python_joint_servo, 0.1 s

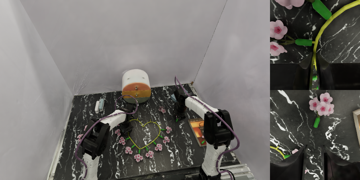R joints 6 112 85 -51 8 29, 388 -271 73, 24 -12 -96, -40 -92 2, 28. L joints -30 121 86 -51 -7 -54, 331 100 15, 13 5 -99, 40 -92 0, 5. Camera -93 58 892, 69 -4 -72, -8 -100 -3
right.servo_j([0.098, 1.950, 1.488, -0.884, 0.135, 0.506])
right.gripper.move(0.028)
left.servo_j([-0.518, 2.106, 1.495, -0.883, -0.116, -0.937])
left.gripper.move(0.005)

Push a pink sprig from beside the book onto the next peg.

right.servo_j([0.078, 1.961, 1.403, -0.725, 0.225, 0.771])
right.gripper.move(0.029)
left.gripper.move(0.000)
